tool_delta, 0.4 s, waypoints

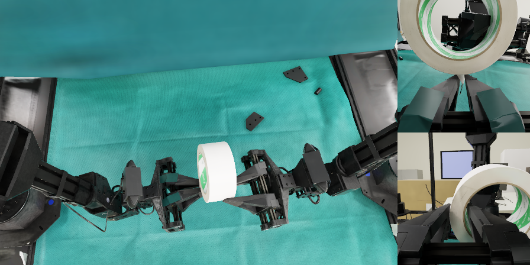R 44 573 140, -91 -37 -20, -21 0 98, 19. L 3 639 171, 97 -14 18, 17 -9 -98, 4. Camera 780, -2 91 42, 100 2 0

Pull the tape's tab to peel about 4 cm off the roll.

R499500500499499499481 L495495499499499506496
